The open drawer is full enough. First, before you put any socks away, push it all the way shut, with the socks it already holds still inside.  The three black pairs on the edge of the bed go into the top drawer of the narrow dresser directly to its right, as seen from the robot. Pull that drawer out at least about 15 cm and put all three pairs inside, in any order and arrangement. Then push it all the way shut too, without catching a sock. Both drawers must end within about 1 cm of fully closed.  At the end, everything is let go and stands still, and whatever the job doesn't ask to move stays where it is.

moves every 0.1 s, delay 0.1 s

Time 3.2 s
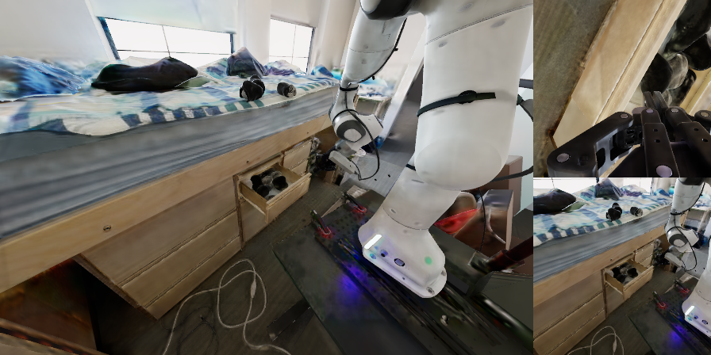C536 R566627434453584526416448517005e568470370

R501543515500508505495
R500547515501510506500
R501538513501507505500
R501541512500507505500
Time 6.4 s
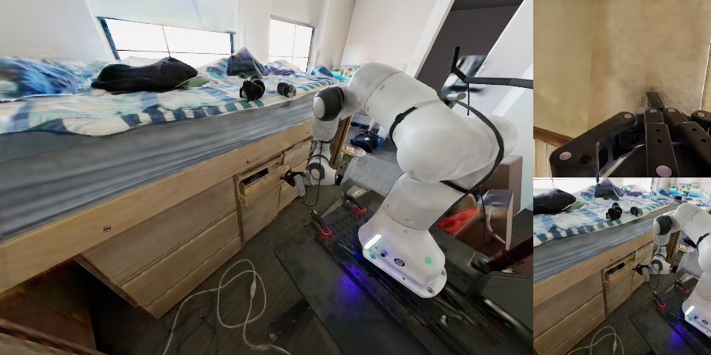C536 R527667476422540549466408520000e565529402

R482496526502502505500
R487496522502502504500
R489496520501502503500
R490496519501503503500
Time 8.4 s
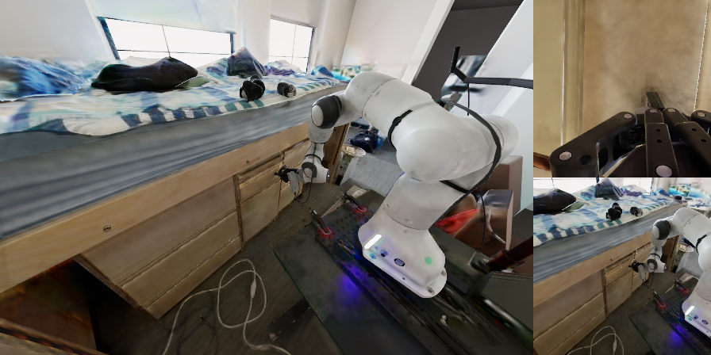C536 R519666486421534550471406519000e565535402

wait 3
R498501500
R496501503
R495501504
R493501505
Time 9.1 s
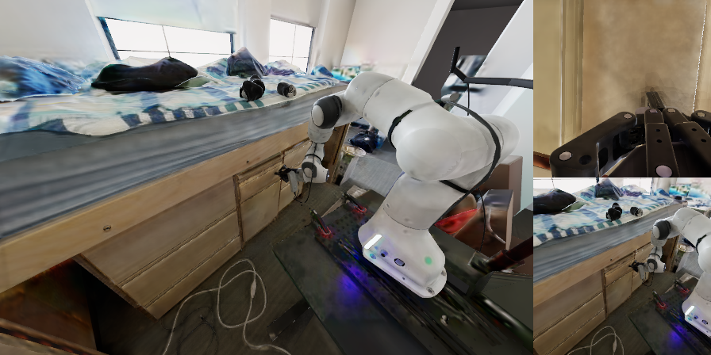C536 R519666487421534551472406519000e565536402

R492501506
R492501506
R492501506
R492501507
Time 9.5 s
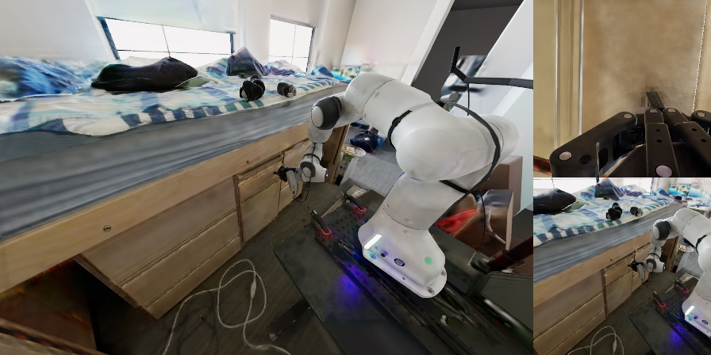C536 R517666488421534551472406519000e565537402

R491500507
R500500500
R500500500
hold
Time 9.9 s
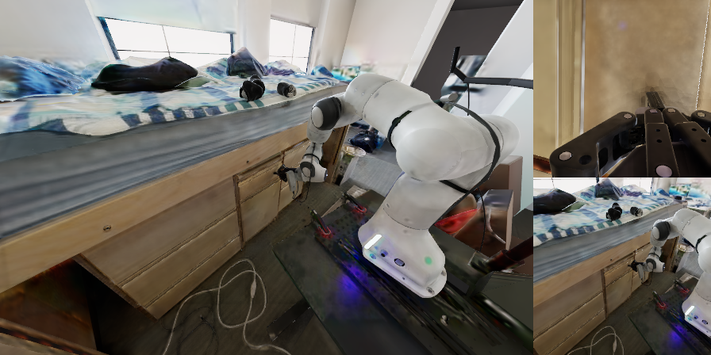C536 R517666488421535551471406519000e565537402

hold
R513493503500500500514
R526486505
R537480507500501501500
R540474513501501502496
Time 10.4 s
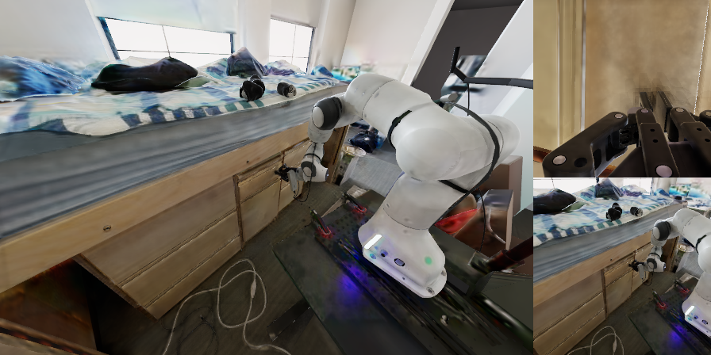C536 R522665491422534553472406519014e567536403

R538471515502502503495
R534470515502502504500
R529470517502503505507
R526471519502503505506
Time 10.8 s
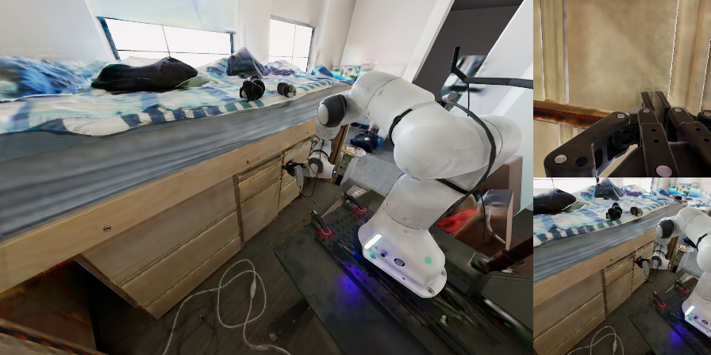C536 R534658500425529559476404517010e573534405

R524472522503503505505
R524473525503504505506
R524474527504505505506
R524474528504505506500
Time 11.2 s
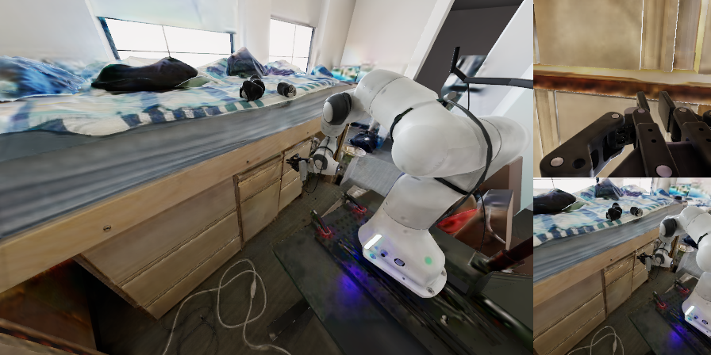C536 R542651509427524564481403515022e578533406

R516481518503503505500
R513484517502503504500
R510488516502502504500
R509489516502502504500
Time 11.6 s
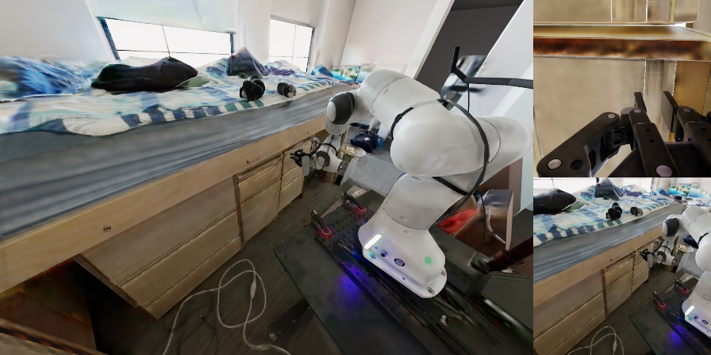C536 R548645517429519568486402512022e581534407

R508492515502502503500
R507496511501501502500
R504499509501501502500
R502501508
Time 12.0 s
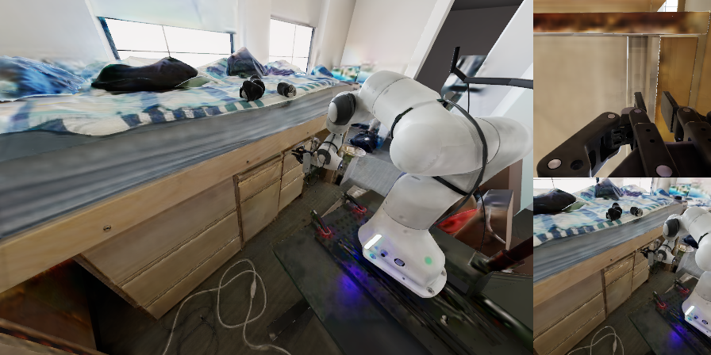C536 R550641522431515570489401511022e583535407

R500502508
R500502507
R500502507500501500500
R500502507
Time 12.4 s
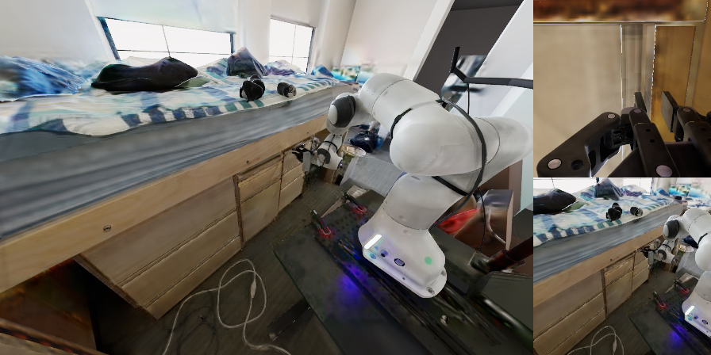C536 R551640525431514571490401510022e583536407

R500503505
R500504502
R500505500
R500505499
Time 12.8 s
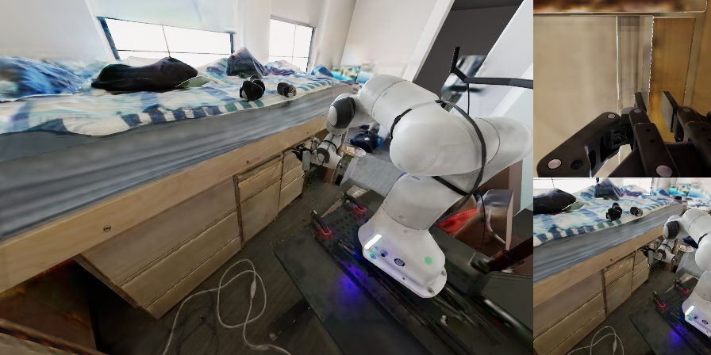C536 R551640527432514572490401509022e583537407

R500505498
R499504498
R499502498
hold
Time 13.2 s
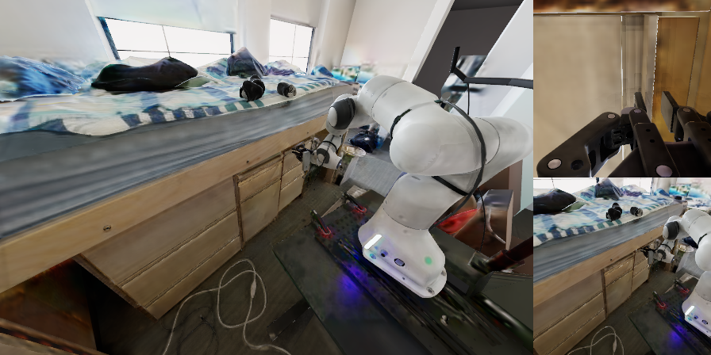C536 R551641526432514572490401510022e583538407

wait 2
R496501499500499501500
R493501498
R491502498
R490502497
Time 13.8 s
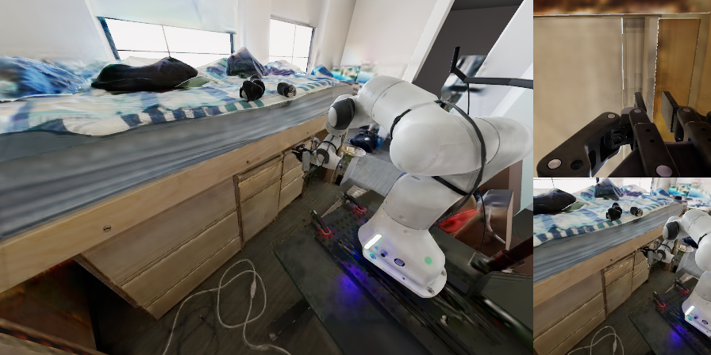C536 R550641526431514571491401510022e583538407

R489502497500498500500
R490502497
R489502497
R489502497500498500500
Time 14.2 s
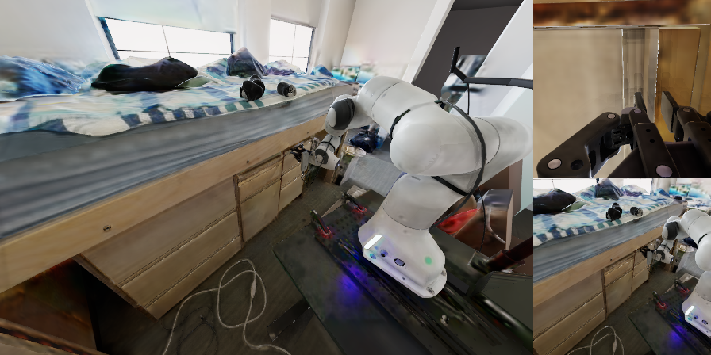C536 R548641526431513571491401510022e583539407

R490501497
R490501497
R489501497500498500500
R489501497
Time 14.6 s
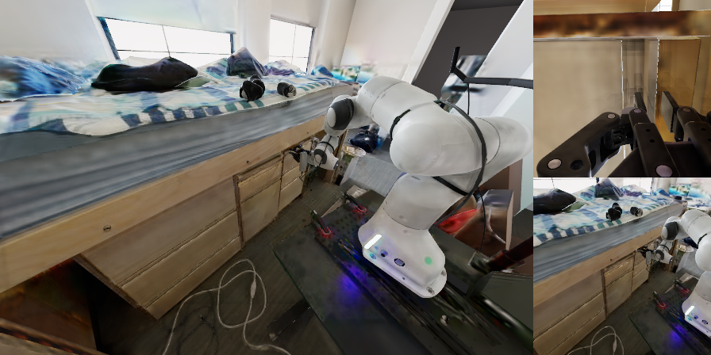C536 R545641525430513570492401510022e582539406

R489502497
R489502497500498500500
R490502497
R489502497
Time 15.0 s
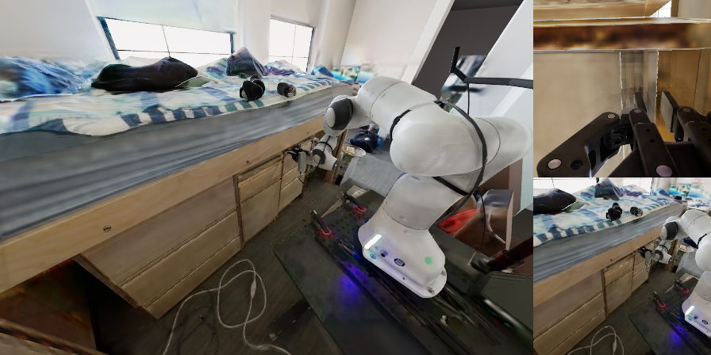C536 R542641525429512570493401510022e581539406

R489502497500498500500
R489501497
R486501497
R500500500500500500500
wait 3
R501500499
R502500497
R502500497
R502500497
R502500497
R502500497
R502500497
R501499497
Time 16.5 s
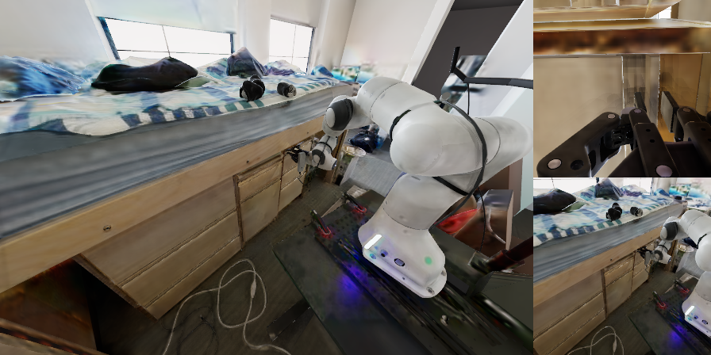C536 R542642524429513570493401511022e581539406

R500499498
R499498498
R499498498
R499497499501499500491
R500497499501499500491
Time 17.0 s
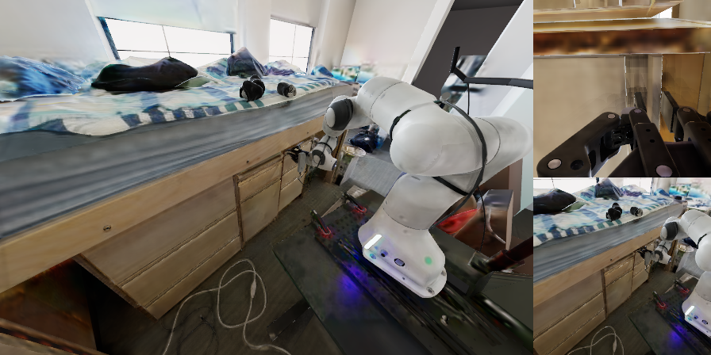C536 R542642524429513570493401511020e581539406

R500497499501499500493
hold
hold
hold
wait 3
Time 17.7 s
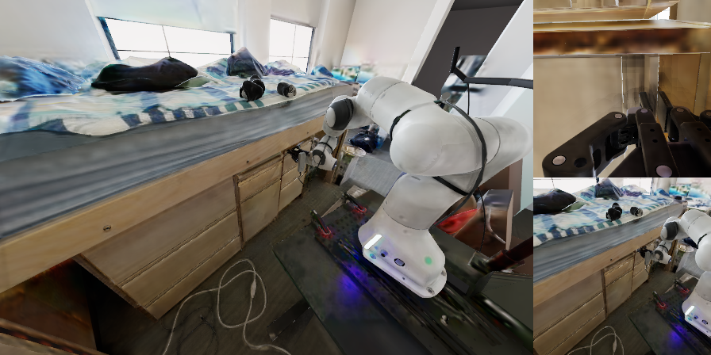C536 R542642524429512569493401510012e581539406

hold
R500500499499500500488
R500500499499501500488
R500501500500501500488
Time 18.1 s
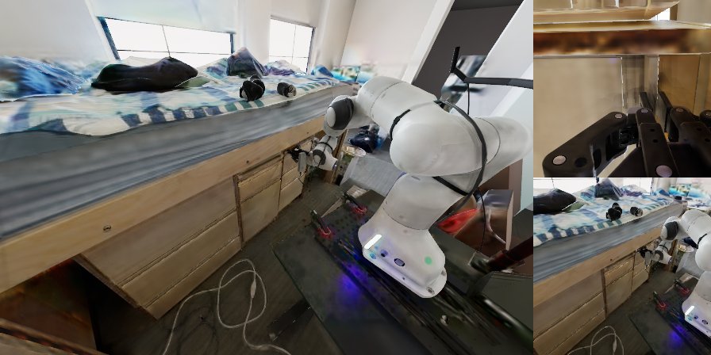C536 R542642524429512569493401510012e582538406

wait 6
R504501496
R509501491
R514501486
R518501482
R526501475
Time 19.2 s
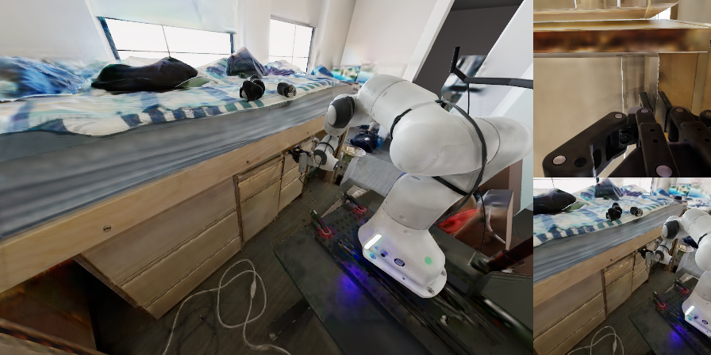C536 R545642522429512570492401510012e583536407

R532501469
R537501464
R541501461
R542501459
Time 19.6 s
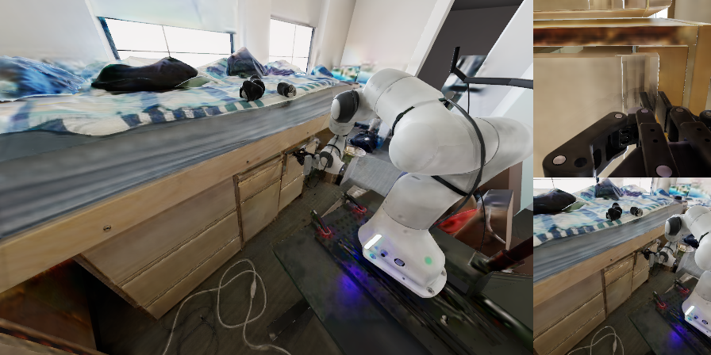C536 R553642514430511570493401509012e586531407

R542501460
R541501460
R541501460
R540501461
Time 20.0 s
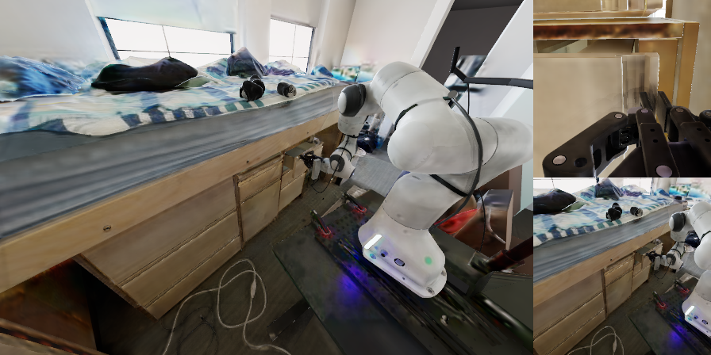C536 R564641503430511570493401509012e591526407

R540501461
R540501461
R539501461
R539501461
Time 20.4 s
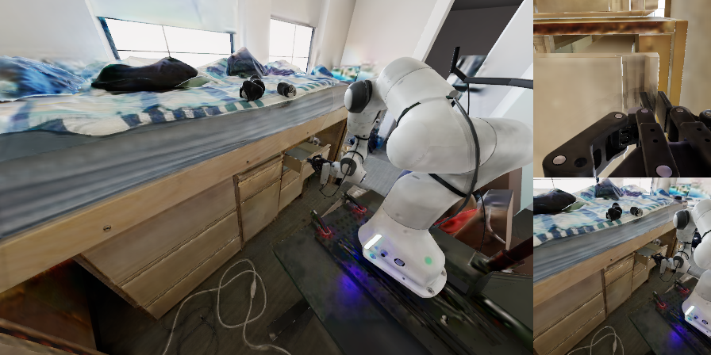C536 R575641492430511571493401509012e596523407

R539501462
R539501462
R538501463
R535501465
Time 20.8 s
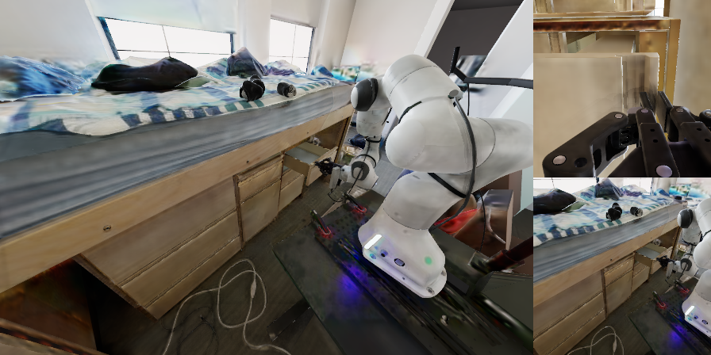C536 R586641482430511571493401509012e602521406

R530501469
R524501475
R519501480
R516501483
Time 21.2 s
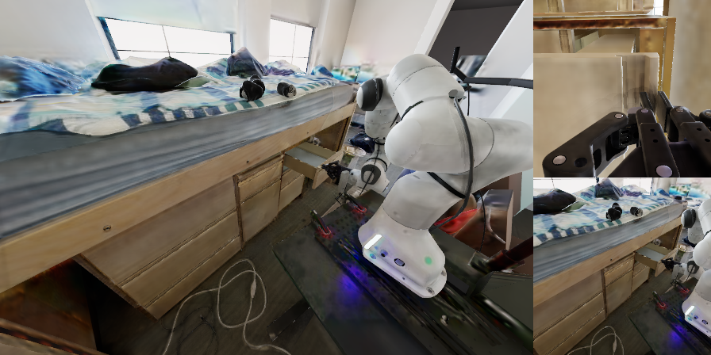C536 R594641475431512571493401509012e606521406

R513501486498497500490
R510501489498497500490
R509501489498497500490
R509501489499497500490
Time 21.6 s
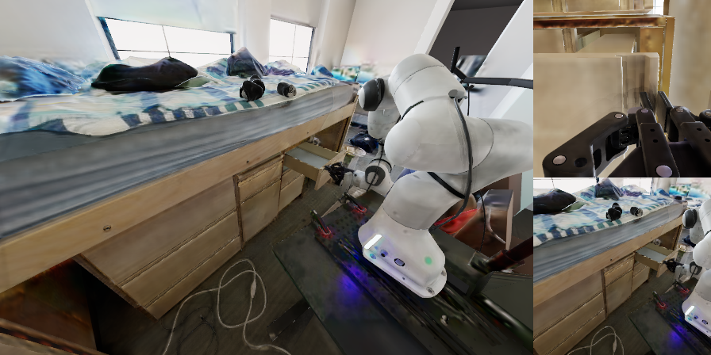C536 R596641472431512571493401509012e607520405

R510501489499497501490
R511501488499497501490
R511501488499497501490
R509501490499497501490
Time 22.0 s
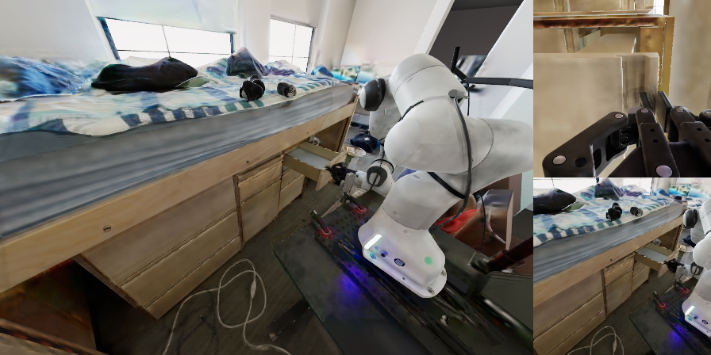C536 R598641471431512571493401510012e608520405

R507501492499497501490
R505501494499497501490
R504501495499497501490
R504501495499497501490
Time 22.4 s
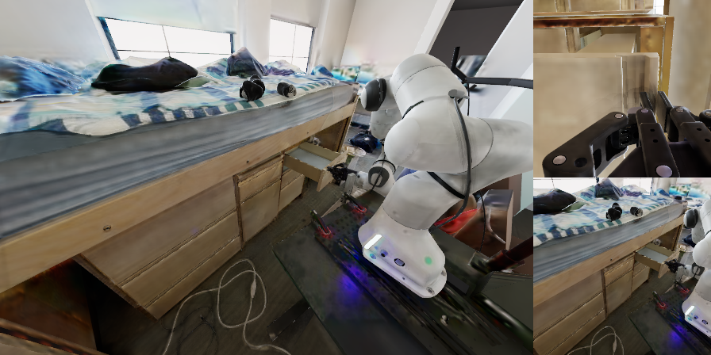C536 R599641470431512571493401510012e609520405

R504501495499497501490
R504501495499497501490
R504501495499497501490
R504501495499497501516
R504501495499497501516
R504501495499497501516
R506501499499498500508
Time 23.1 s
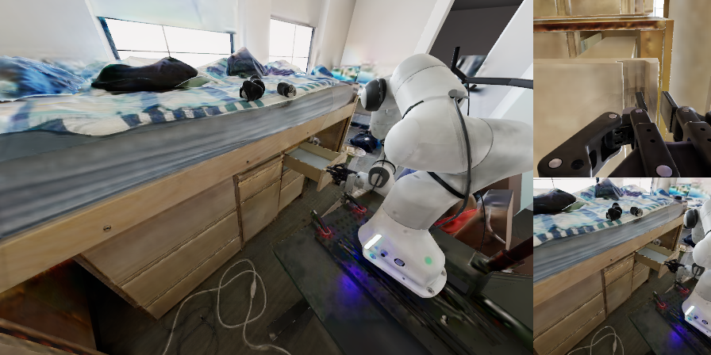C536 R598642468430512570493401510028e609520405

R508500504
R506500505
R503501506
R500501506
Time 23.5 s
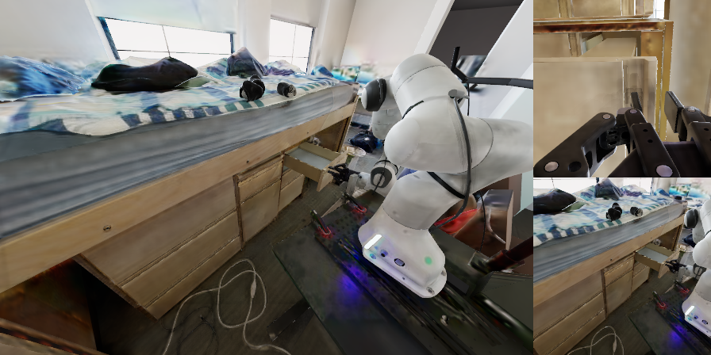C536 R600641468429513570493401510028e609520405

R499502504
R499504502
R499505500
R507494489498499495500
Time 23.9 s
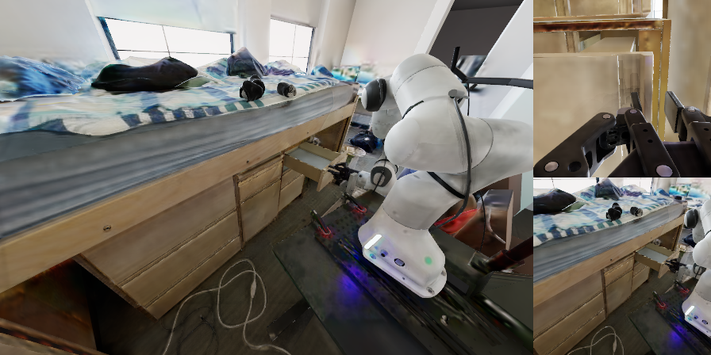C536 R600640469429512569493401510028e609519405

R515483479496499490500
R512466477493498483511
R504450479492499478511
R484433480490499476514
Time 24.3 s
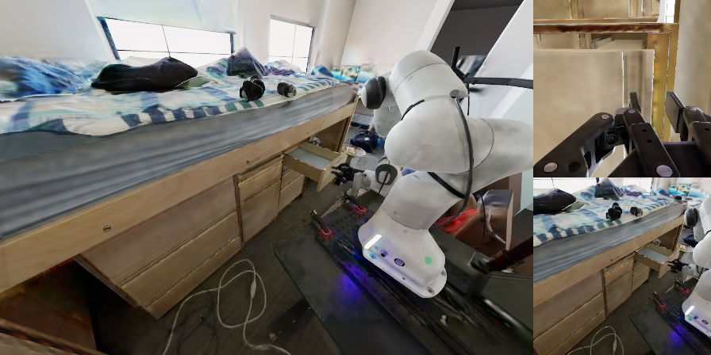C536 R605638464429524566482403516039e604511403

R466424478489499477505
R466438478492501484508
R459439472491502488500
R458442467491503490500
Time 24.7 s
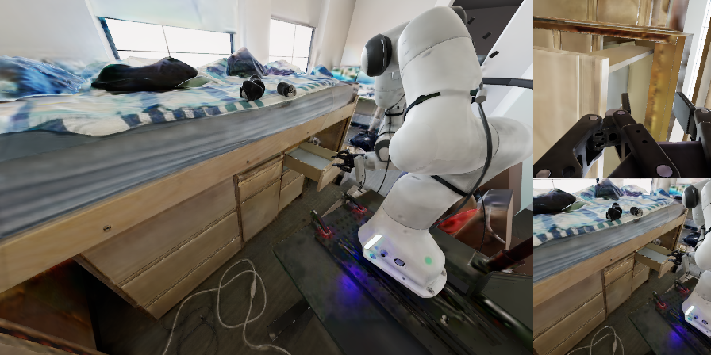C536 R597621463434544561462410523048e592487392

R455439464489503489500
R450432464489503489500
R462444470492503493509
R461442468493503494509
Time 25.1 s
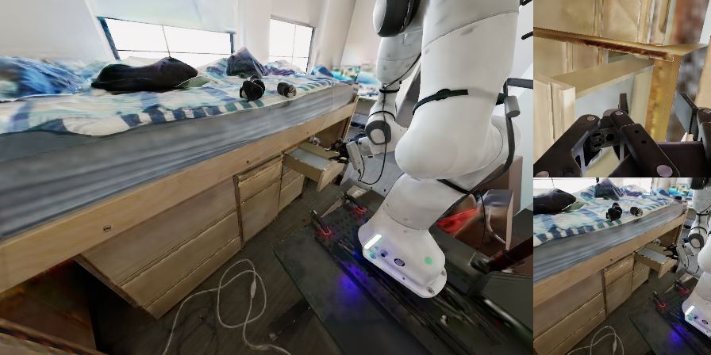C536 R584607458441558556452419533049e586468374

R462443466492503493507
R458439464490502491500
R450433463489502490500
R462446470493501494508
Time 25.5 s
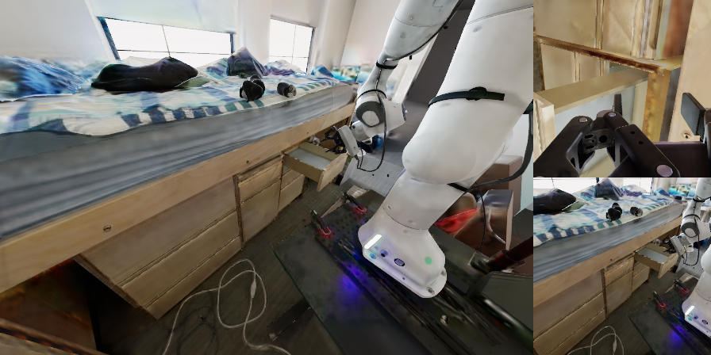C536 R573593452449570550445429543056e589457354

R463446469494501494509
R466449467492501492507
R461445465490502490500
R453439465489502489500e521496425
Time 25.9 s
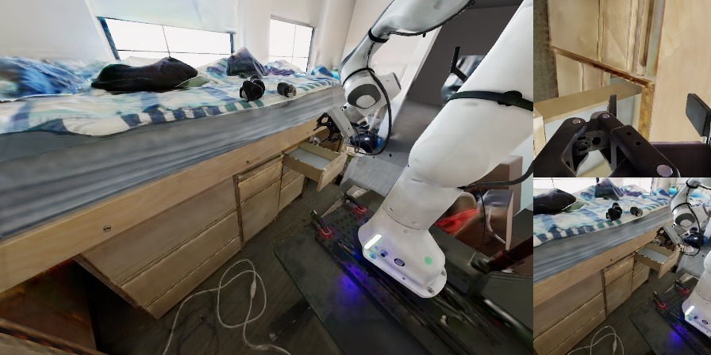C536 R562578447454578543439437549065e595452337

R449433464489502488509e509499419
R462446468492503490509e504501431
R462442466491504488507e495503428
R460440462489504486500e489506430
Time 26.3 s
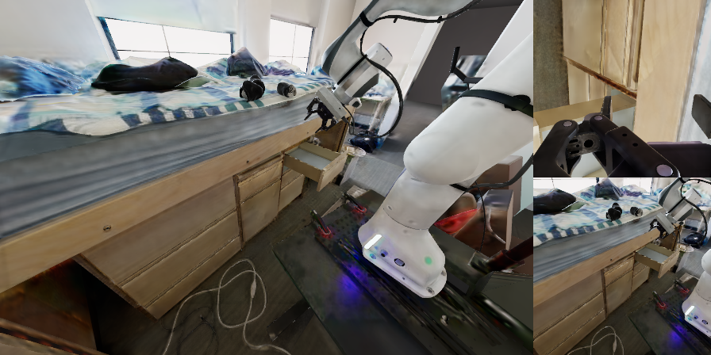C536 R548564443460584537435446553074e597452324

R459437461488504485500e485507438
R459435465487504485508
R460435471488504485509
R458441480488503487512
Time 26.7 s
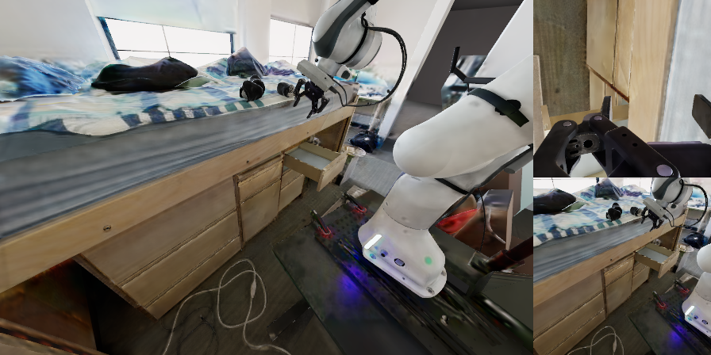C536 R532545432473593526429462560082e593453311

R455447488488502488505
R448454498488502489505
R441459507488501489500
R443470516489501491500
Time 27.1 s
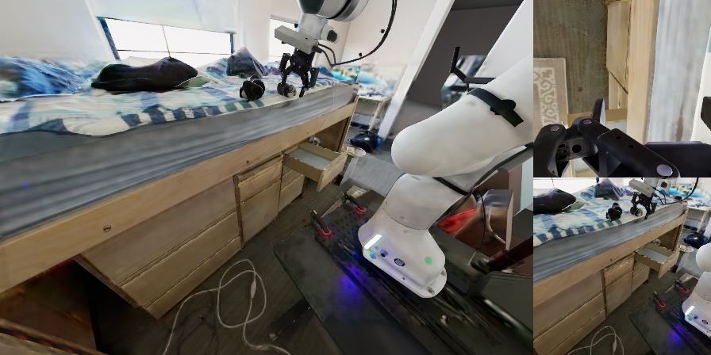C536 R518528428485597518427476564088e589453313

R446479521490500493500
R452485523491500495500
R463490519492500496500
R467491516493500497500
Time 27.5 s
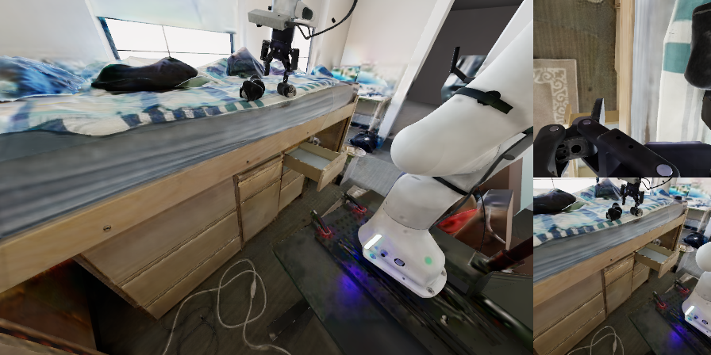C536 R504521433491599512427485566088e584452328

R471492513494500498500
R474492510495499498500
R477493507495499498500
R479494504496499498500
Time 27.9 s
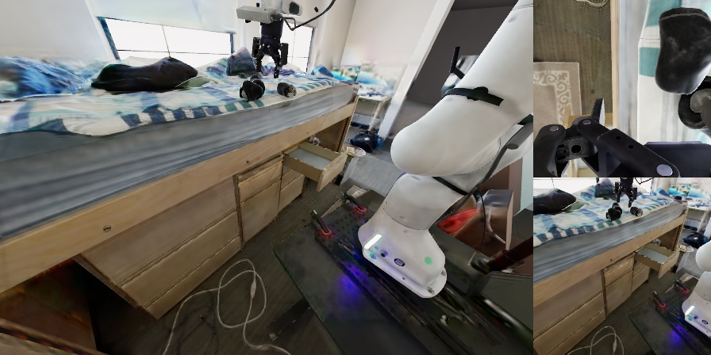C536 R497519437493599509427488567088e581454339

R482495502496499498500
R483496500497498499500
R485497499497498499500
R486497499497498499500
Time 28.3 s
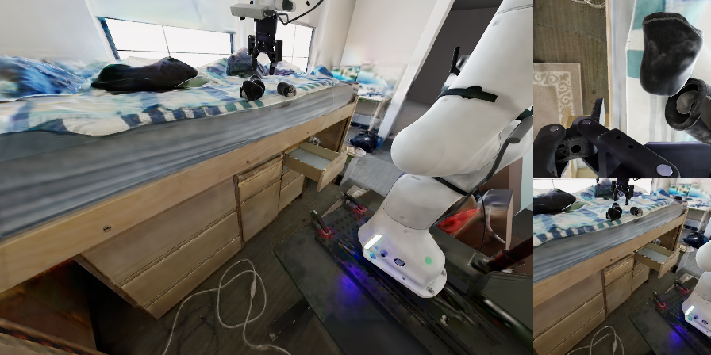C536 R494518439494599508427490568088e579455345

R486497499497499498500
R488498498497499499500
R490499496497499499500
R493500495497498499500
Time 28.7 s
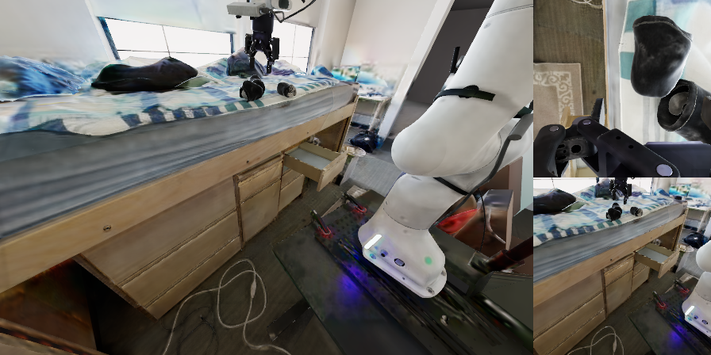C536 R492517440495600507427491568088e578456348

R495500495498498499500
R495500494
R495501493
R496501494
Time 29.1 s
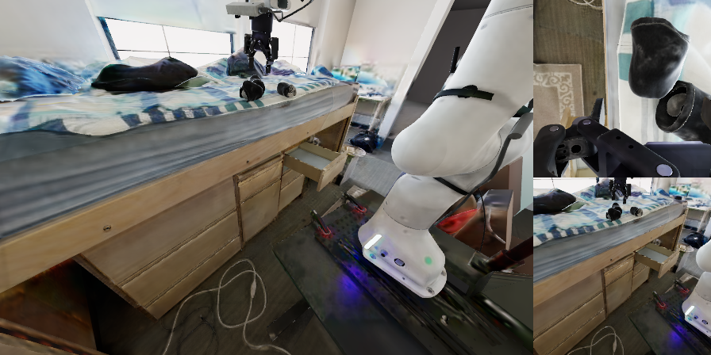C536 R491517440495600506427492568088e577457349

R497501497
R499500499
hold
hold
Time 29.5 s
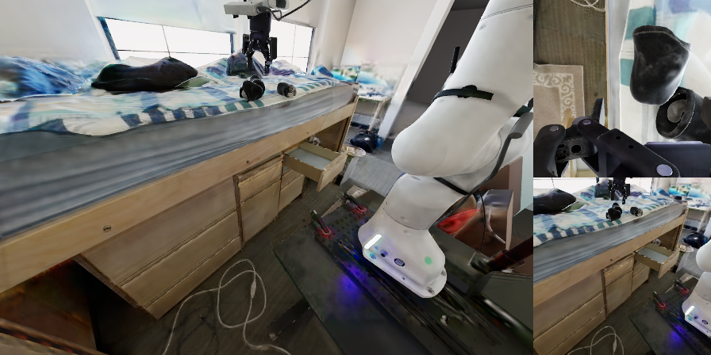C536 R490517439495600505426493567088e577457349

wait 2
R493508502
R485515504499501500500
R484525505
R485533505
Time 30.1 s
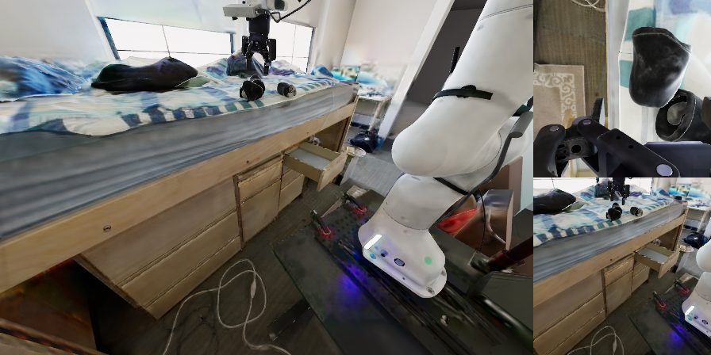C536 R488520439496600504426494567088e576458351

R489536506
R493536505
R496532503
R498528502
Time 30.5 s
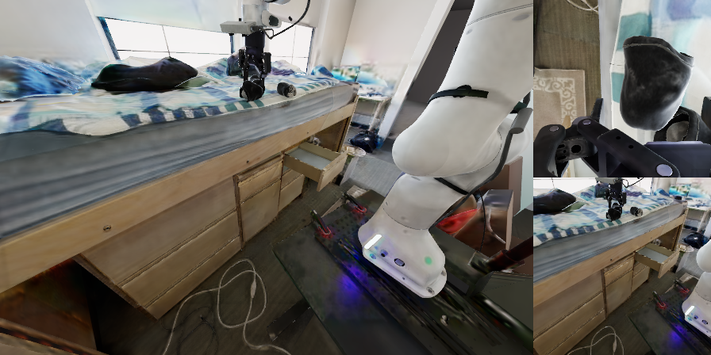C536 R486530441496600502426496567088e575459355

R499520501503501501500
R500513500503501501500
R500508500503501501460
R501506500503501501460
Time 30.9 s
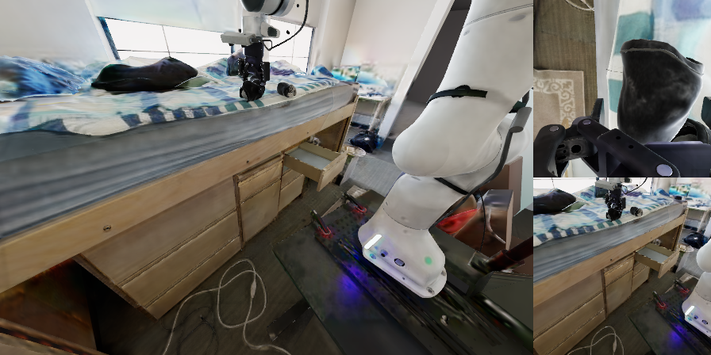C536 R485534441496600503426495567085e574460356

R501505500502501501460
R501504500502501501460
R501503500502501501460
R501503500502501501460
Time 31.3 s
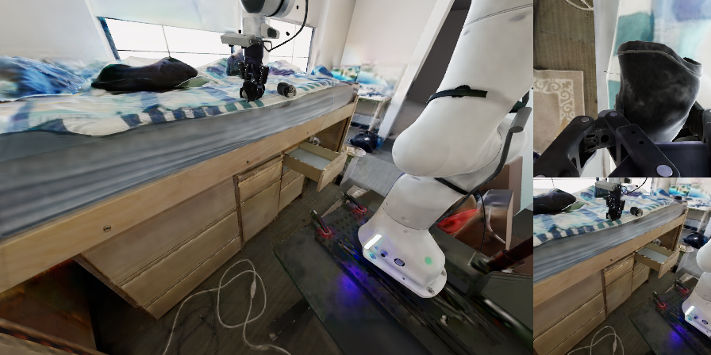C536 R485535441496600503426495567051e574460356

R502494499502501501460
R502484499502501501460
R503468498502501501460
R504453497
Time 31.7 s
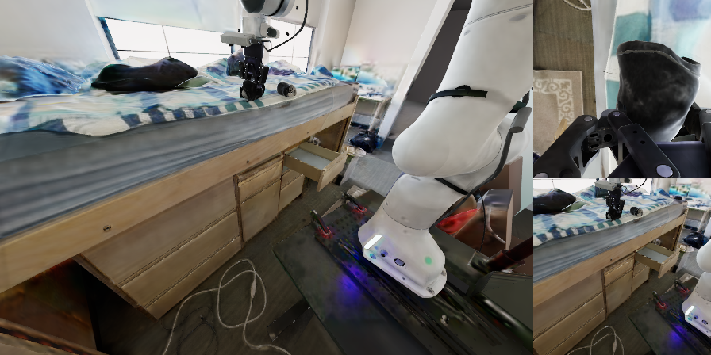C536 R484533441495600504426494567051e574459355

R504459496
R504471495
R503485495
R502494496
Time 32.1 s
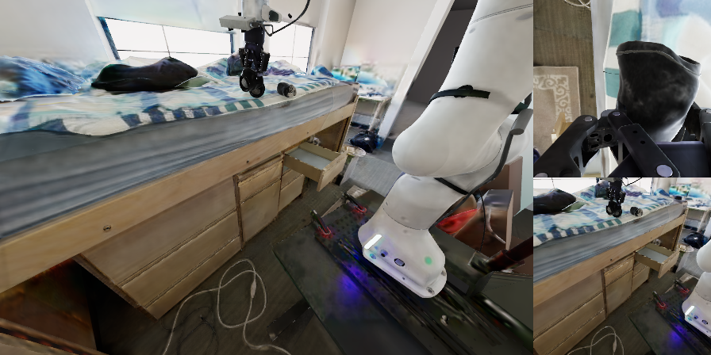C536 R485524442495600507427492568051e575458353

R502496496
R501496496
R501495497
R500496497
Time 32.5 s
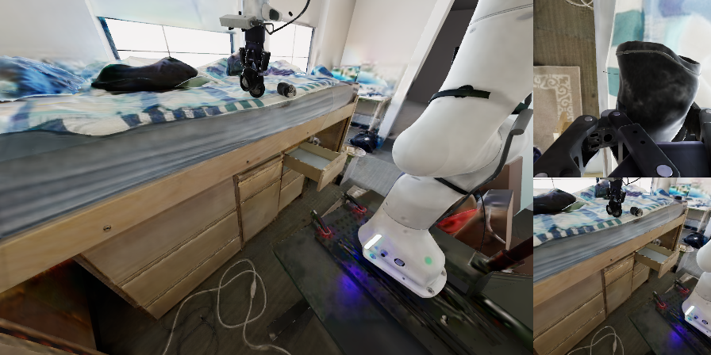C536 R486523441495600506427493568051e575458353

R499497498
hold
hold
hold
